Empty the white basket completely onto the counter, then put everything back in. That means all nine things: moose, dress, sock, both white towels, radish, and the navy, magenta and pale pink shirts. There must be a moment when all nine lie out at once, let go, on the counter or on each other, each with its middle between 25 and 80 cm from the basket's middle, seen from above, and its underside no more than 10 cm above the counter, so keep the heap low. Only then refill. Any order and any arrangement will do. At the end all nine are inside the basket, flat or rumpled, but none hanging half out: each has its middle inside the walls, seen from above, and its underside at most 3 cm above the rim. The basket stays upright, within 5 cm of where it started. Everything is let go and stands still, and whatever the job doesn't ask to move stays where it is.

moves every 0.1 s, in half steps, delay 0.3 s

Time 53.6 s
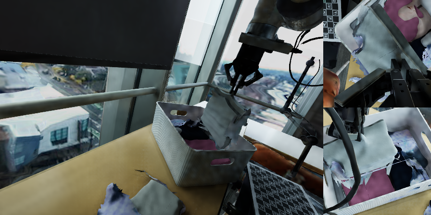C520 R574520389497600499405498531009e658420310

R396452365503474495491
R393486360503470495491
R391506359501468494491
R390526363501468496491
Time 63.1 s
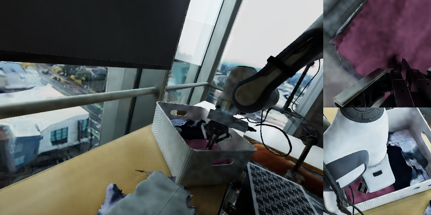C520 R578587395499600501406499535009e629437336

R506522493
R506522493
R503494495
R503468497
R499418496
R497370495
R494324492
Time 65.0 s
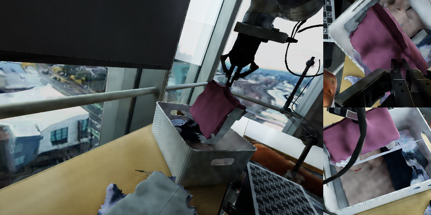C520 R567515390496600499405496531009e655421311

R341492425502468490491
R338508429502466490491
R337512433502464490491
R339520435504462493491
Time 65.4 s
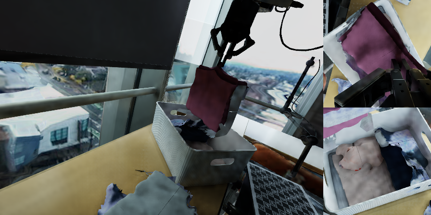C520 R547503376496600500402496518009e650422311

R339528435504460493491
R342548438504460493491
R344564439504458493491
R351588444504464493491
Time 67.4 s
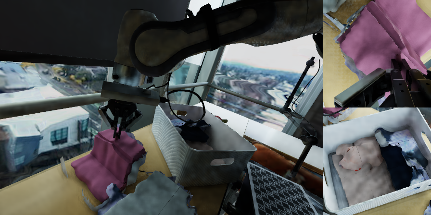C520 R486576359499600498403498474009e595470328

R508574492507494498491
R503548495507496498540
R503526497507496498540
R500510500507496498540
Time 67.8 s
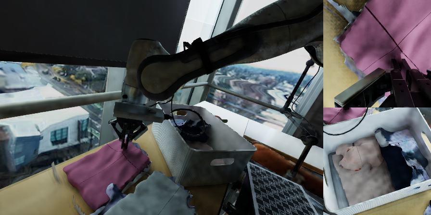C520 R492589364498600497403498475009e596473332

R500502500507496498537
R500502500507496498528
R500502500507496498518
R500502500507496498509
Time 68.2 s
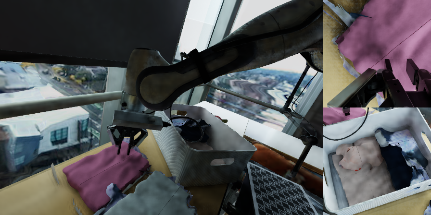C520 R492594364498600497403498475034e595476332

R501502502507496498500
hold
hold
hold
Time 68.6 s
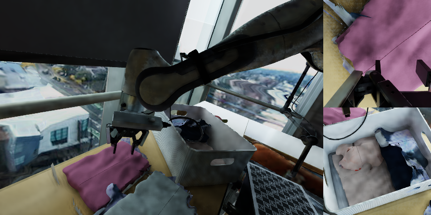C520 R492594364499600499404499473057e595476332

hold
hold
hold
R505462503498504500500
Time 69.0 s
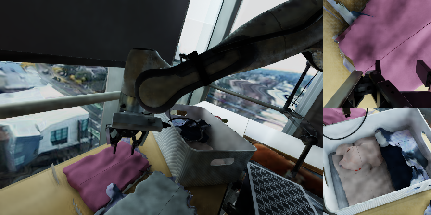C520 R492594364500600501404500472057e594476331

R513422507
R540384531498536500500
R573356547497566497500
R608350562495590497514
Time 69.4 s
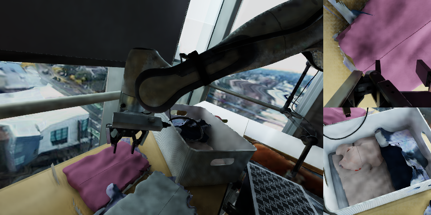C520 R492593365499600501404499472057e595475331

R632354564493600496514
R647364563492606498512
R650374560490608498500
R648398553490602498500
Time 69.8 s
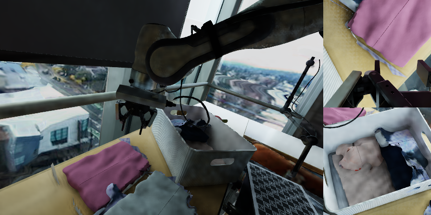C520 R496574375498600504400498502063e600464331

R641418547490596500500
R632476543490590500500
R624528541489588501500
R605568532491582502500
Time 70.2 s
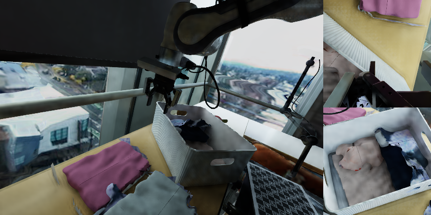C520 R514556391500600505414497552071e610449330

R586590528493576502500
R560578515495562503500
R538562505495548503500
R517536498495530503500
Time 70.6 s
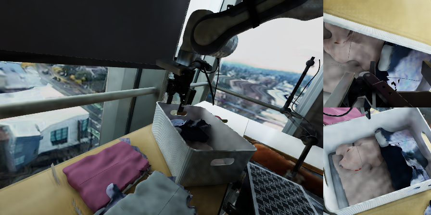C520 R531557401501600503444498583071e616444331

R506518491495518505500
R499506489497510505500
R499504489497508505500
R501504488495506503500
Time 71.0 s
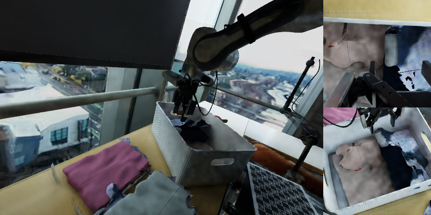C520 R538566404503600502463499593071e615445332

R501504486495506503500
R501502488495504503500
R502500492
R501498494
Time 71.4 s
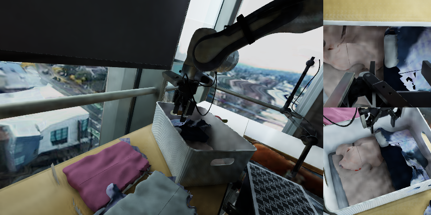C520 R537567404502600502465499594071e615445332

R501496496
R500496498
R500496498
R500496498
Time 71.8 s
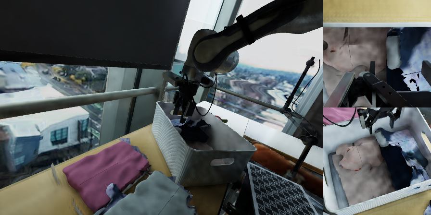C520 R537567403501600501467500594071e615445332

hold
hold
hold
hold
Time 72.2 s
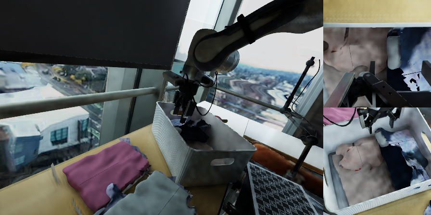C520 R537567403500600500467500594071e616445332

hold
R495526503500492500500
R490552506502484500500
R488576507502482500500
R489592510500484498500
R491590510500488498500
R491578512500492498500
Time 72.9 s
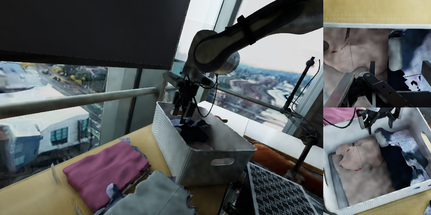C520 R537569402500600500464500593071e615445333

R488556514500494500500
R486540515
R484524515500496500460
R484516515500496500460
